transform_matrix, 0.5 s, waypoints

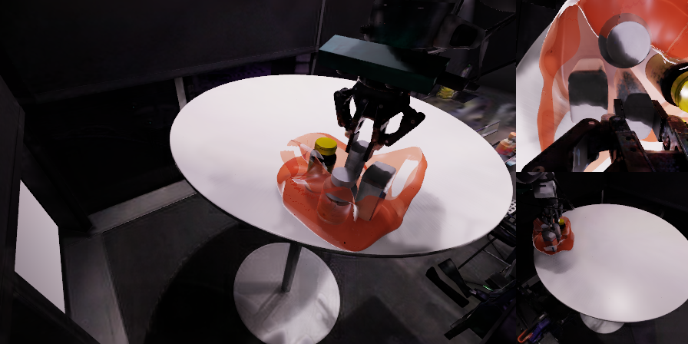R 486 169 117, 1 0 -100, 98 22 1, 30. Camera 282 521 350, 64 -44 -63, -54 -84 4
matrix: -0.217 0.976 0.009 0.486 0.976 0.217 0.000 0.169 -0.002 0.009 -1.000 0.117; gripper: 0.030

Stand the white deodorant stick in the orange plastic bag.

matrix: -0.226 0.974 -0.003 0.485 0.974 0.226 0.001 0.169 0.002 -0.003 -1.000 0.118; gripper: 0.043
